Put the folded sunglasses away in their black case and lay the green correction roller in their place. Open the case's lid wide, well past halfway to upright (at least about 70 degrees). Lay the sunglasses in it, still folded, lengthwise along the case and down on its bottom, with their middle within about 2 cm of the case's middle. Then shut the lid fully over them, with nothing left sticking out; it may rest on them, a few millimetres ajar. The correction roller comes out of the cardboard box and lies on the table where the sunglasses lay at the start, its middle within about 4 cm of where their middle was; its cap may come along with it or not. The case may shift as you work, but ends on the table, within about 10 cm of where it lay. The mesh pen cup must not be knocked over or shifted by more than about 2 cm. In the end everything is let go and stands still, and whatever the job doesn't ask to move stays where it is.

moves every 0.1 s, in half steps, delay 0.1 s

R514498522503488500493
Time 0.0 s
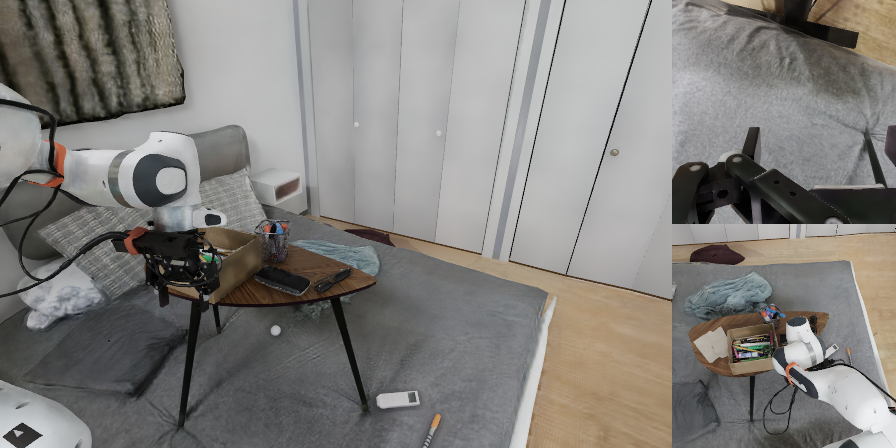C524 R420617401498598479403503523088e393514305

R530496542504476502493
R547494564507462502495
R561492579507454499500
R555494571504462499500
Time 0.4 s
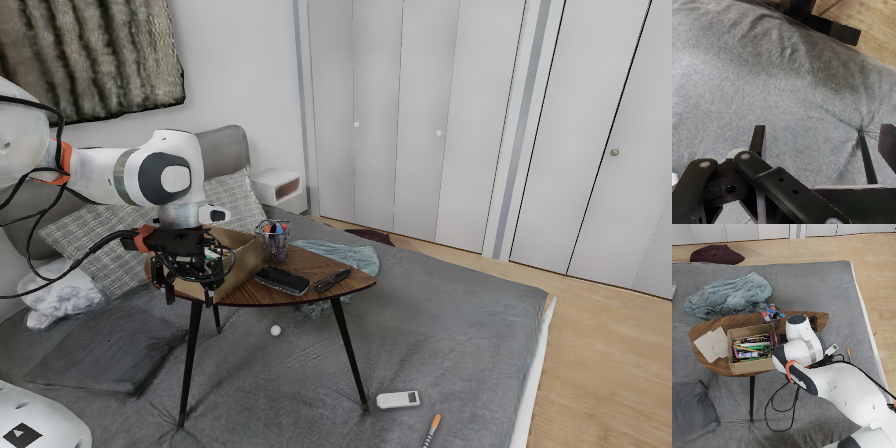C524 R424617407500598483400501509082e395514308

R555494574504460499500
R557494580506456501500
R550494568504462499500
R554492572504460499500
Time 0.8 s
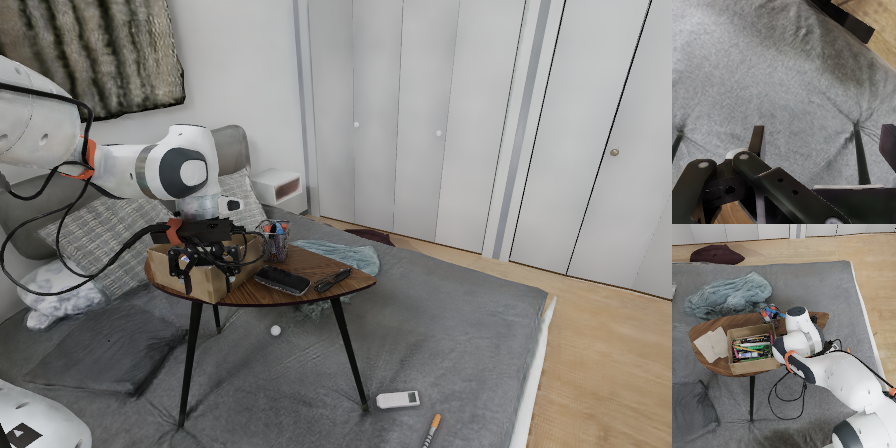C524 R431616416502599486401500490082e398513316

R557492577507456499500
R551492569504462499500
R554492572504460499500
R558494579506456498500
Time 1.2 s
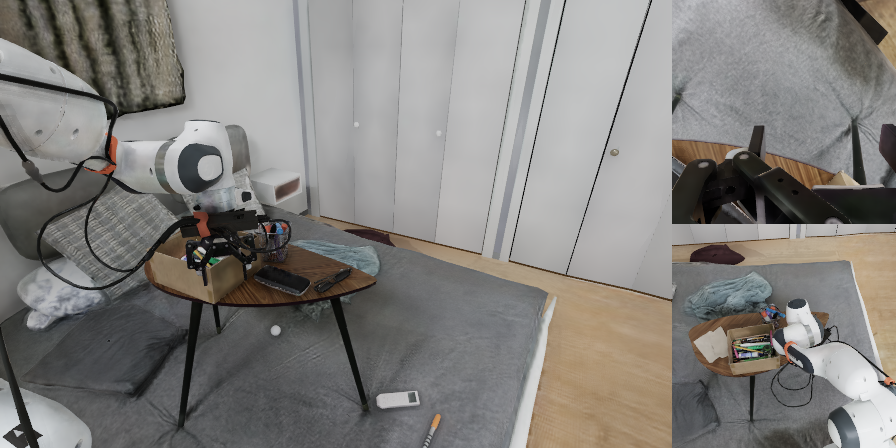C524 R437615425503599490404500471082e401513323

R551494569506462498500
R555494574506460498500
R558492579507458499500
R551492569504462499500
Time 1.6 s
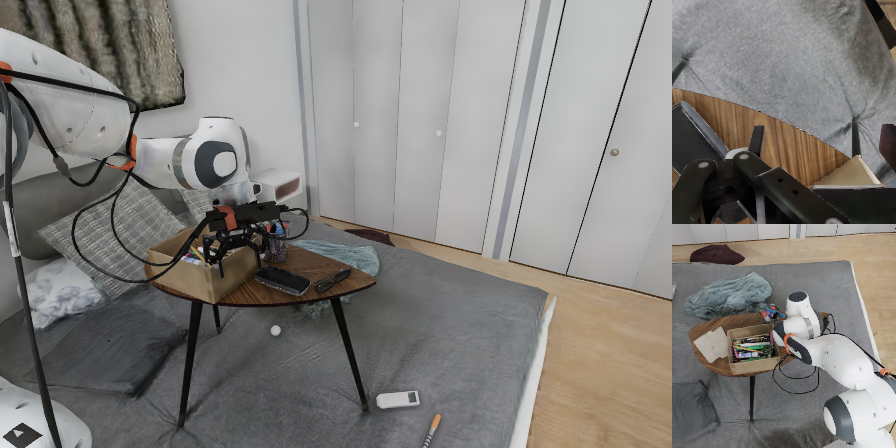C524 R444614435504600494412501453082e404514329

R555492574504460499500
R558494579507458499500
R552494571507464499500
R554494572507462499500
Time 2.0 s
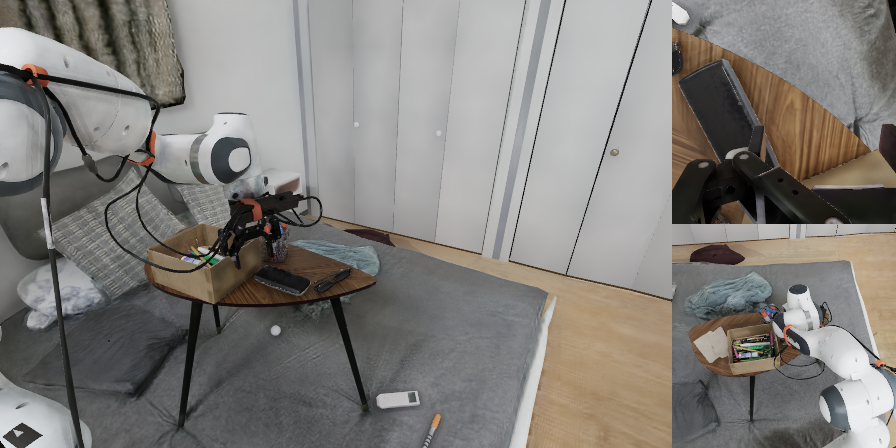C524 R451613444505600498423503437082e407516336

R552494571507462502500
R548494569507464502500
R537496555505476504500
R529496551505480504500
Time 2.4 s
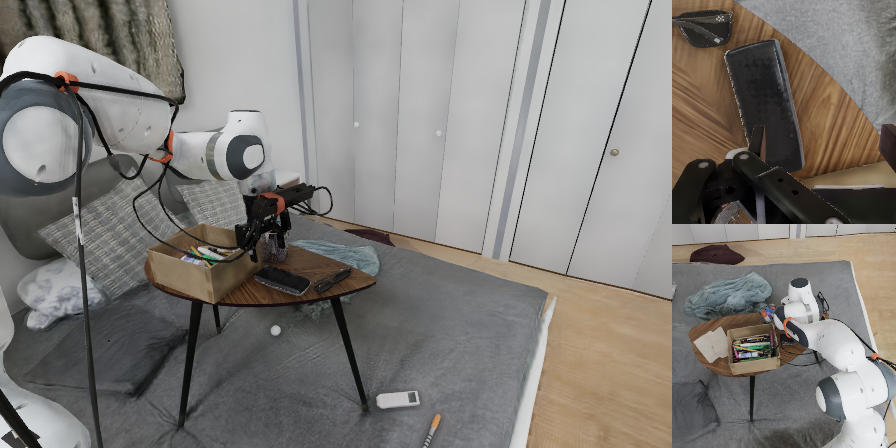C524 R457613452506600501434505425082e410518342

R524496544505480504500
R522494541506482505500
R519496538506484505500
R519496534506486505500
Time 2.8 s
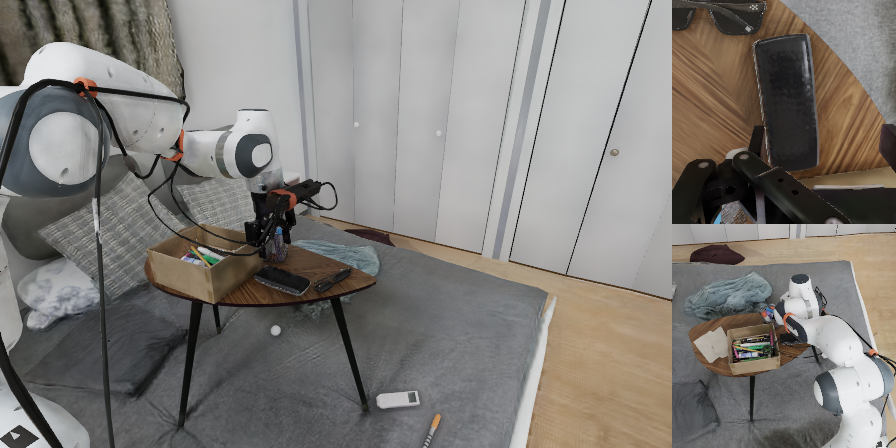C524 R460613456506600503441506419082e412519346

R517496532505486504500
R515496532505488504500
R515496532504488505500
R512498529504490505500
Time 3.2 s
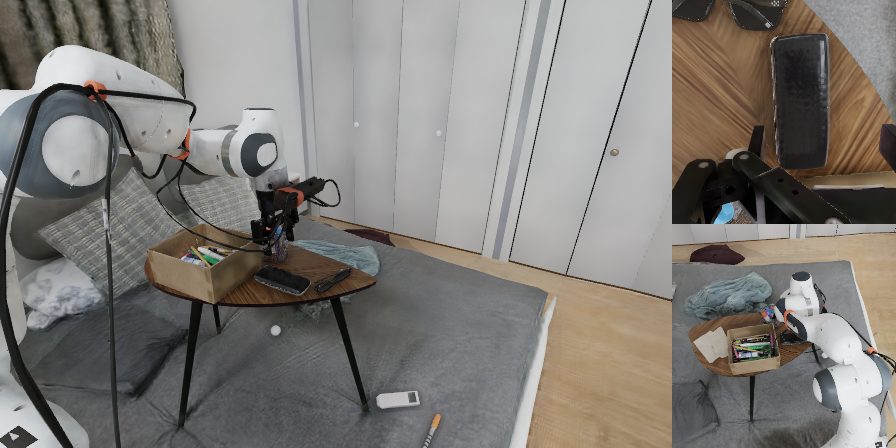C524 R462612459505600504446507416082e413520348

R510498523504492505500
R505498516504496505500
R503498513504498505500
R501496512
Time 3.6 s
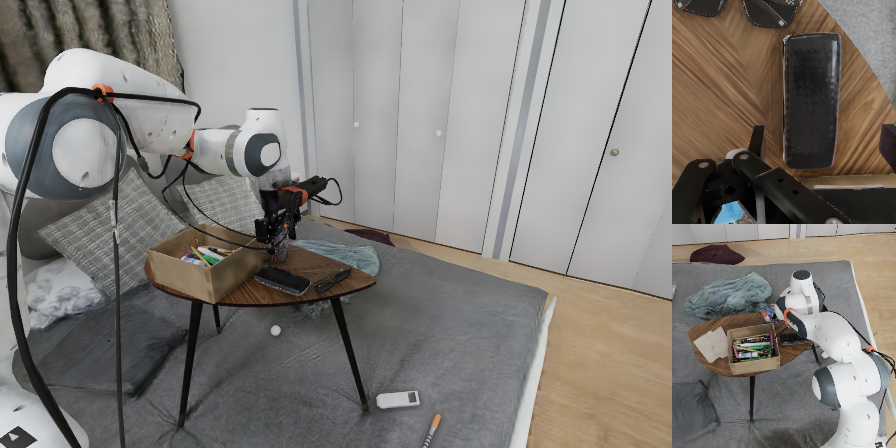C524 R463612460505600505448507415082e414521349

R501496512
R502498509
R501500507
hold
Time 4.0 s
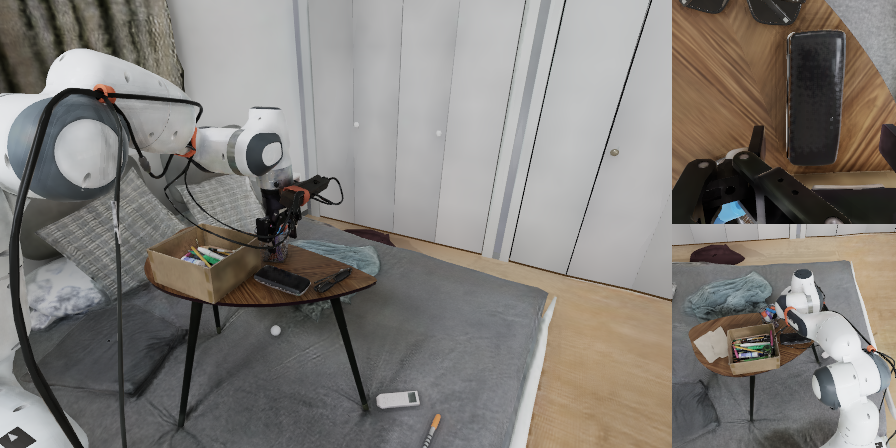C524 R463612462503600506448507415082e414521350

hold
hold
hold
hold
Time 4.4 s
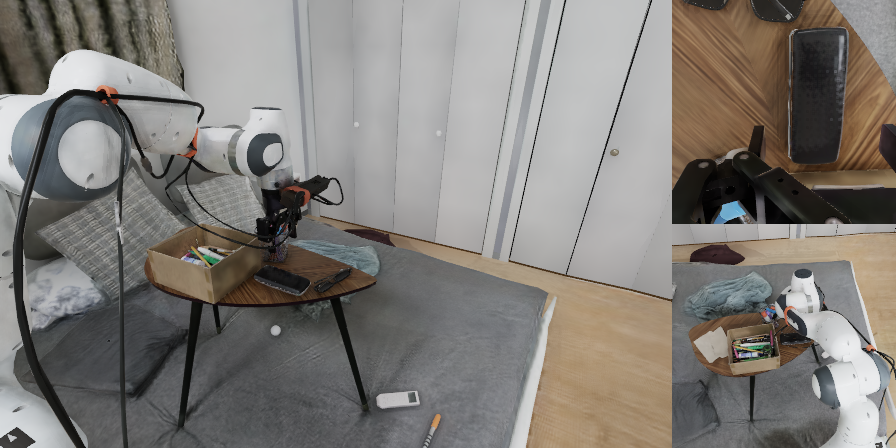C524 R463612462503600506448507415082e415522350

hold
R507516492
R512534486498500501500
R517564482
R518582481498500501500
R514582482
R508574484
